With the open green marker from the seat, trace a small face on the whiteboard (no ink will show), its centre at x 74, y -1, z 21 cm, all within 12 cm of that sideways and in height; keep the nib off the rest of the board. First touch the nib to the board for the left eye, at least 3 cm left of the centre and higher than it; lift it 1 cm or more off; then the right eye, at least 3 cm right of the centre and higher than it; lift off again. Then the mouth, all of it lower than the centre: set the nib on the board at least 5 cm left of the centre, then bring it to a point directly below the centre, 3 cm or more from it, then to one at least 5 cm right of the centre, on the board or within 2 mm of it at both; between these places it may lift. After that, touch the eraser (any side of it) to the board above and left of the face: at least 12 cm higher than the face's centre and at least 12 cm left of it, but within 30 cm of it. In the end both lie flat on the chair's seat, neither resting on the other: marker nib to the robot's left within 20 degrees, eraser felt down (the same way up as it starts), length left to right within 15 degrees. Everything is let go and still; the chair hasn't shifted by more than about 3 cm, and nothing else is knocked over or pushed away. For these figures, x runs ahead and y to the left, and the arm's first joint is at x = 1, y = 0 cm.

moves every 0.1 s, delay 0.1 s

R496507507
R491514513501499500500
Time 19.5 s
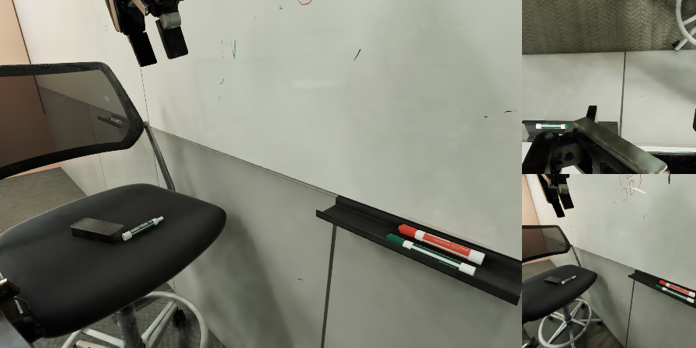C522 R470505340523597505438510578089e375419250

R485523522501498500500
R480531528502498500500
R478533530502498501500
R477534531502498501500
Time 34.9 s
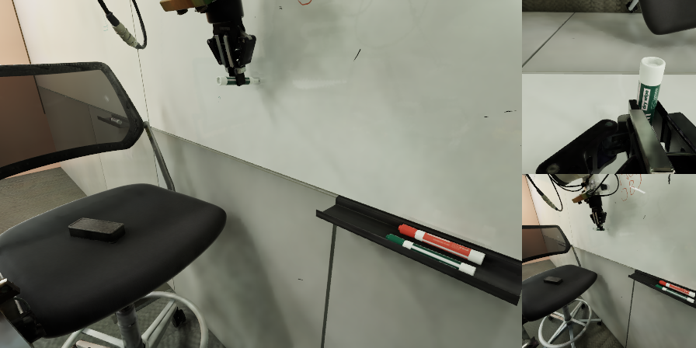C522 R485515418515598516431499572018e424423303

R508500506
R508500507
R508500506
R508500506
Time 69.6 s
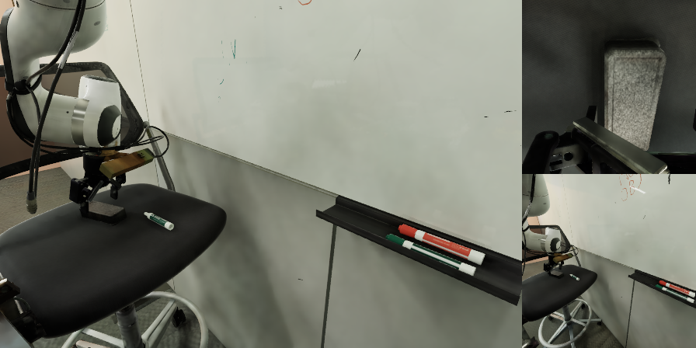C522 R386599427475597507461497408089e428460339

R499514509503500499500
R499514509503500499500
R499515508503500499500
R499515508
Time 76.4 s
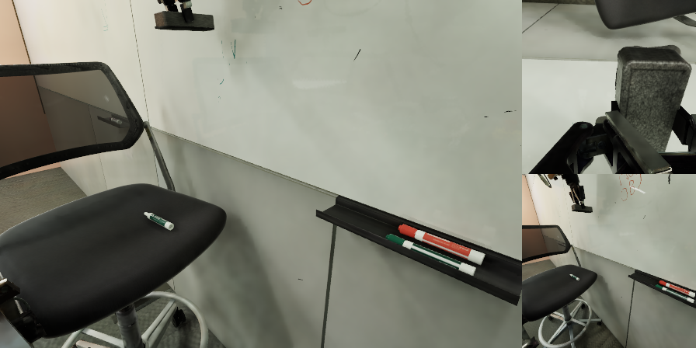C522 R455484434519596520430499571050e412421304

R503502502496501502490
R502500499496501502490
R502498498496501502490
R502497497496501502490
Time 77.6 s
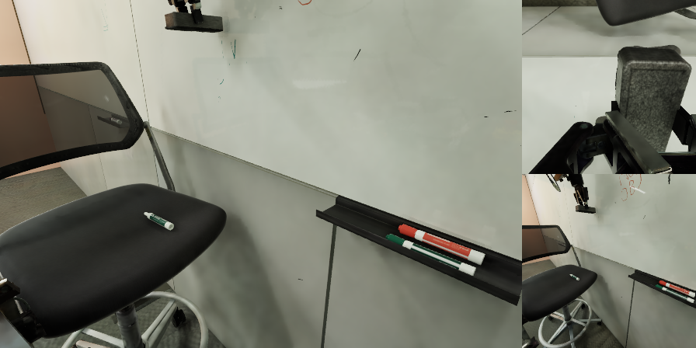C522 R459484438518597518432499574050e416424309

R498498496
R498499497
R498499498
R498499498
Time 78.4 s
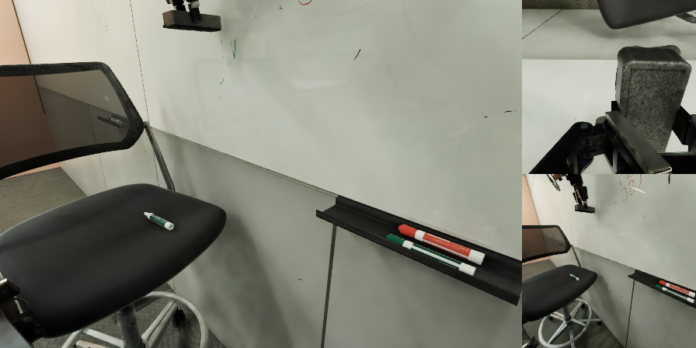C522 R458483437518597517432500573050e416424309

R500501498
R499501498
R499502498
R499502499
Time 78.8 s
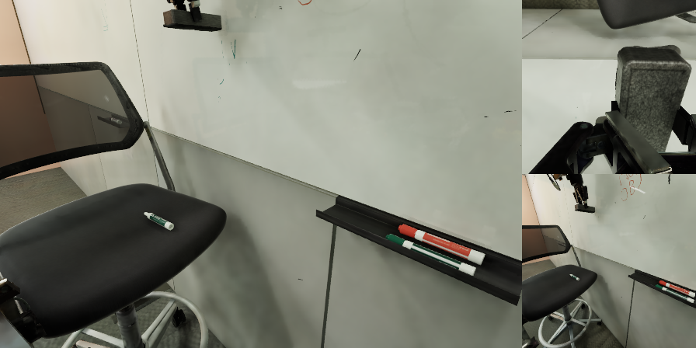C522 R458483437517597517432500573050e416424309

R499502499
hold
R504500503
R508500507
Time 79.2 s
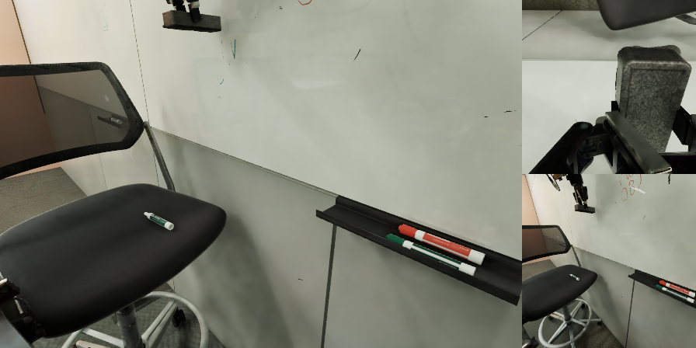C522 R458484437517597517432500573050e416424309

R508500507
R510500511
R511500514
R513500516
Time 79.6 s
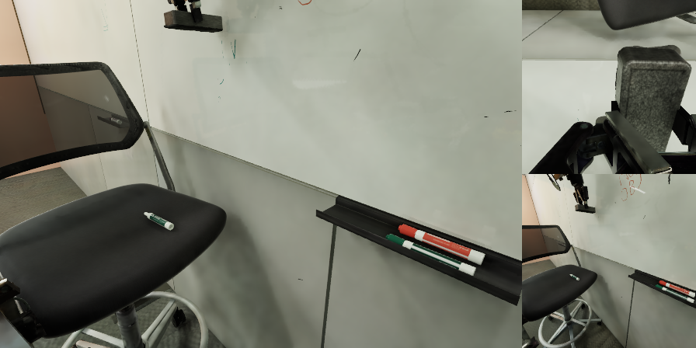C522 R459484436517597517432500573050e416424309

R512500516
R513501516
R513501516
R514501517
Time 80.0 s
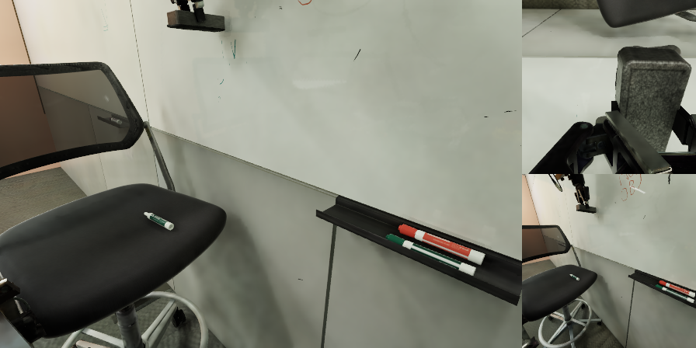C522 R460483438516597517432499573050e417425310

R514501516
R512501515
R511501513
R509501512
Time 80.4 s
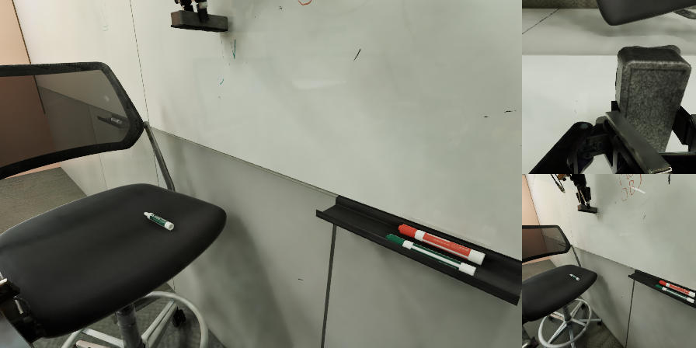C522 R462483439516597517432498573050e419426312

R508501511
R507501510
R507501510
R506501510
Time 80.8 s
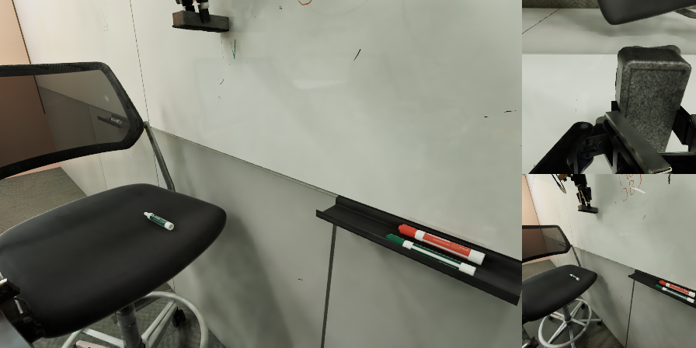C522 R463484440516597517431499573050e419427313

R506499509
R506498509
R506498508
R506498508
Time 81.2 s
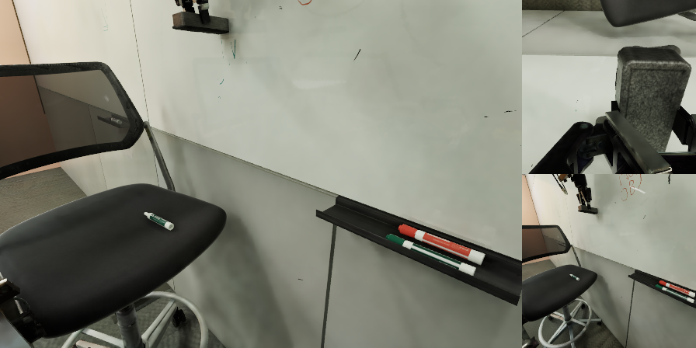C522 R462484440516598514431501573050e419428315

R506498508
R506498508
R506498508
R506498508
R506498508
R496498498
R485498488
R473504481503498499490
R463509473502496499490
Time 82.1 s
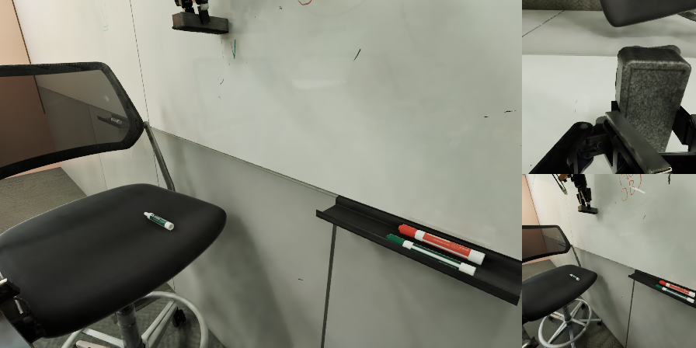C522 R462484440517597515431501572050e419428314

R455514465502495500490
R464511466501496500490
R468519470501492500490
R471528476502488500490
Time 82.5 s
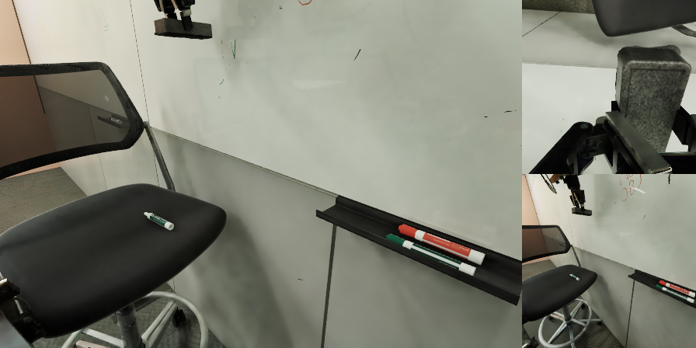C522 R452488437516597516427501568050e414423309

R471536481502485500490
R470541482502483500490
R470542483502482501490
R472538483502483501490
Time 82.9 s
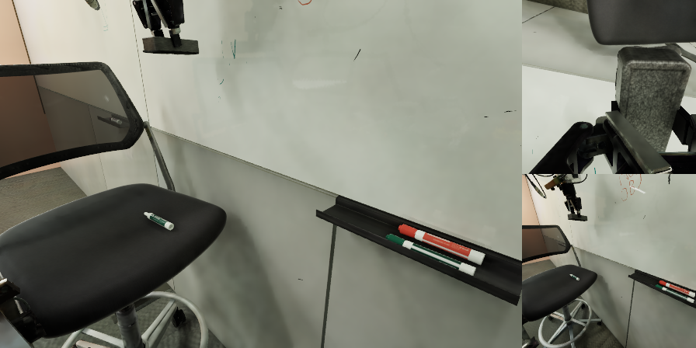C522 R444498435513597519417501556050e412421306

R472536483502482500490
R472536483502482500490
R474532483502483500490
R474533484502483501490
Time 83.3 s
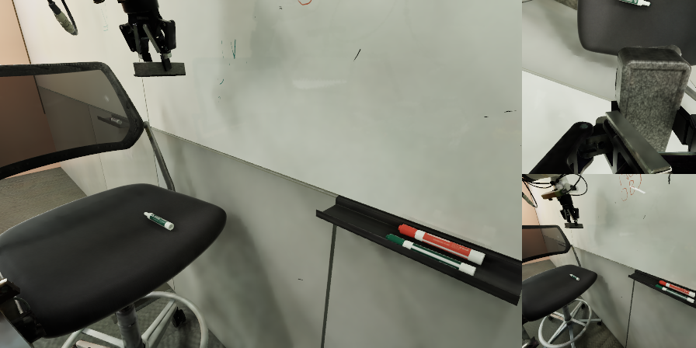C522 R436510435509597521408500539050e411421305

R474534485502482501490
R477531487502483501490
R476534488503483501490
R475537490503482501490
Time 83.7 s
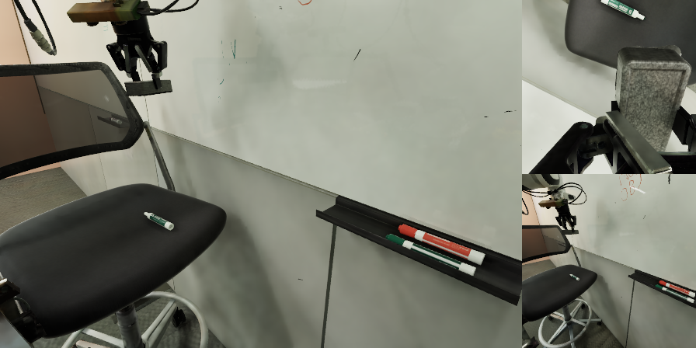C522 R429520433505597522402501520050e411421306

R477534491502484501490
R476535491502483502490
R476536492502482501490
R478532492502484501490
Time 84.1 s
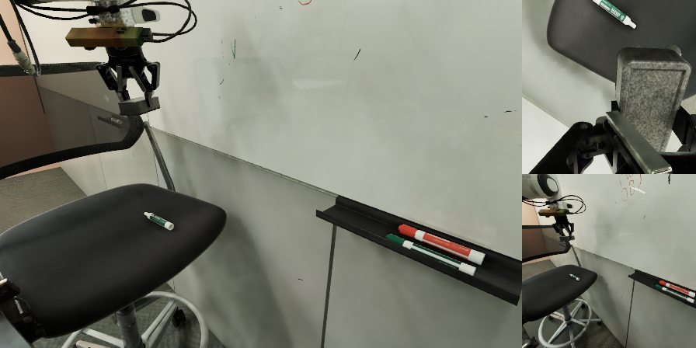C522 R422531433501597523400500501050e413423309

R477534492502483501490
R477535493503482501490
R480531493503483500490
R479534493503482500490
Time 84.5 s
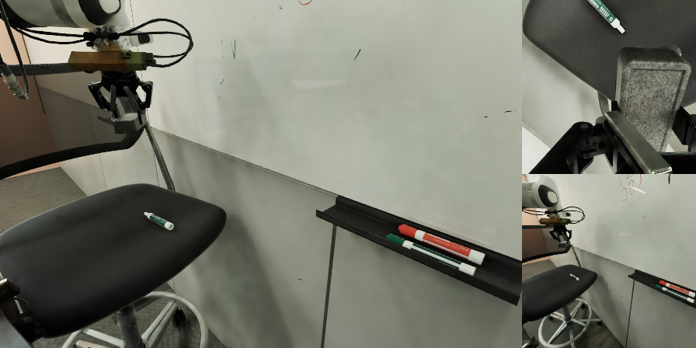C522 R414542433495597522402499483050e415426313

R478535493502481500490
R479531493502483500490
R477533494502483501490
R476534495503482501490
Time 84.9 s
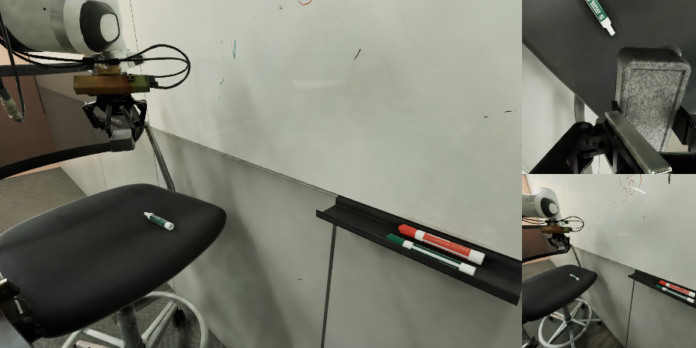C522 R408553432491597521407499464050e418430318

R477531495503484501490
R476533496503483501490
R474534496503482500490
R475531498503483500490
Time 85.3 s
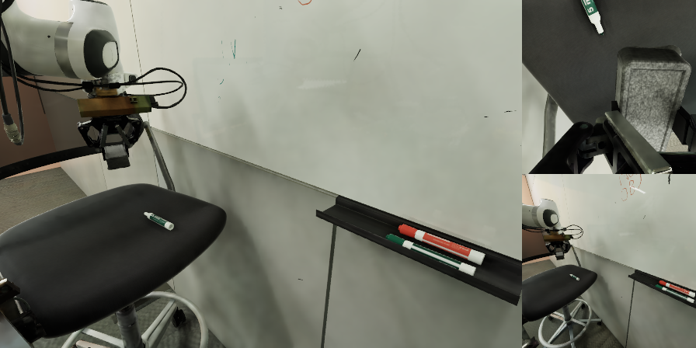C522 R402564431486597519415498447050e422435323

R474532500503483501490
R475533502503483501490
R477533503503483501490
R479536503503485501490
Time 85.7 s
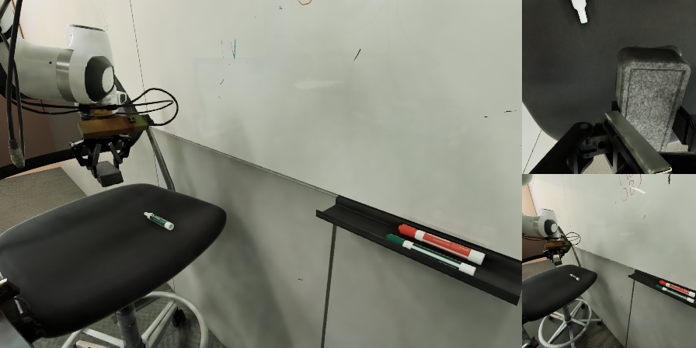C522 R394575429483597516426498432050e424442329

R481538504503486501490
R482539504503488501490
R486538505503491501490
R490534505503494501490
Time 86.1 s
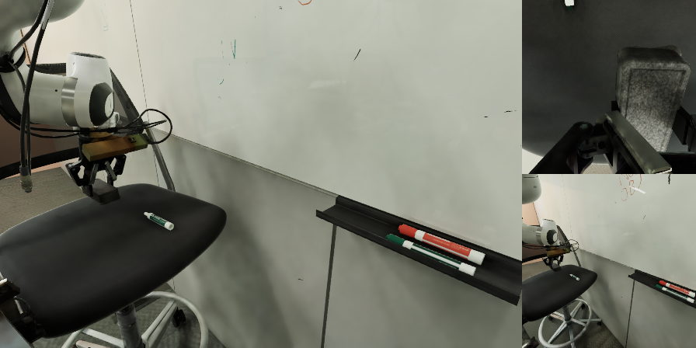C522 R388588429480597513438498422050e425451336

R494528506503497500490
R496521506503498500490
R497511506503499500490
R498507506503500501490
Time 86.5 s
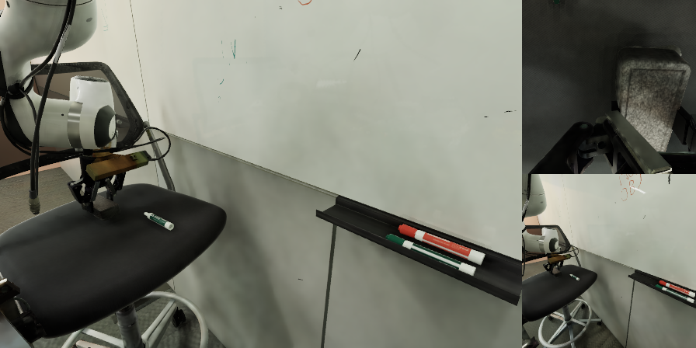C522 R386600429480597512442497419050e425459340

R499504505504501501490
R500503504504501501490
R500503503503501500490
R500502503
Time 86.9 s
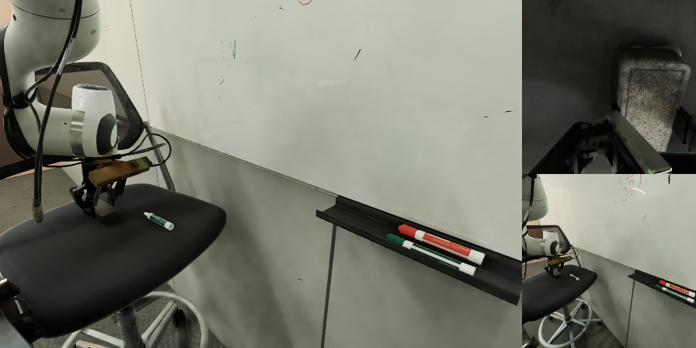C522 R386603429479597512442498419050e424462342

R499502504503501500490
R499504503
R499503502
R499503502
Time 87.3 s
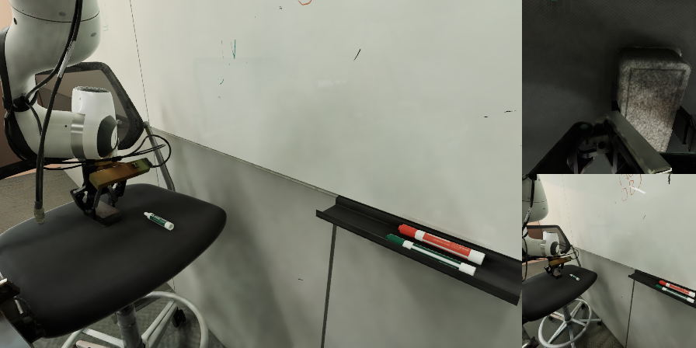C522 R386604430480597513442499418050e424463343

R499503501
R499503501
R499503501
R499503501
R499503501
R499503501
R499503501
R499503501
R499503501
R499503501
R499503501
R499503501502502501539
R499503501502502501539
R499503501502502501539
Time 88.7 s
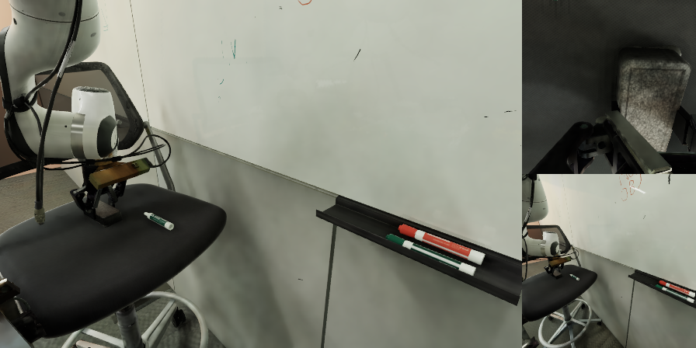C522 R386605430480597513443499418054e424463343

R499500502502502501531
R499496502502501501521
R500493502501501501511
R500493501
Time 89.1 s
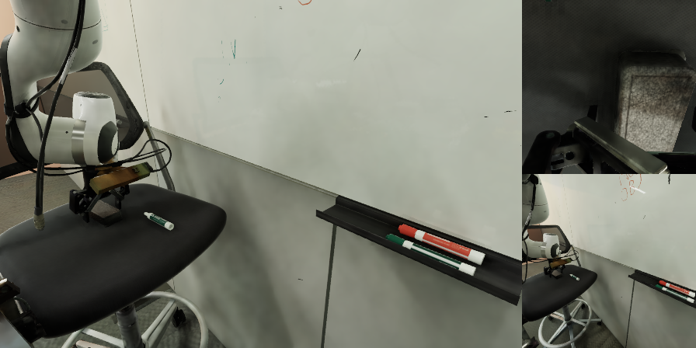C522 R385607430479597514442499419088e424465344

R500493499
R500494498
R500495497
R500495497
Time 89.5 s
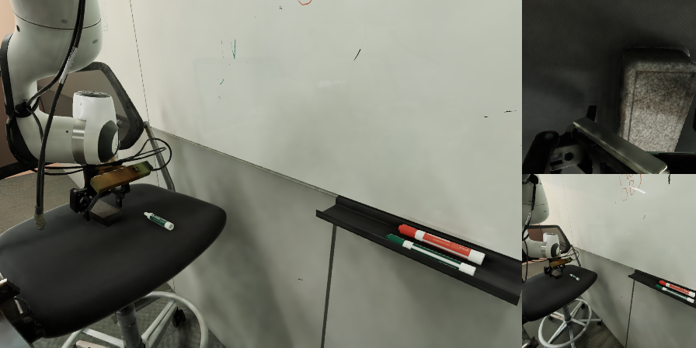C522 R385606431479597515442500419089e424464343

R501496496
R501498495
R501499494
R500491494
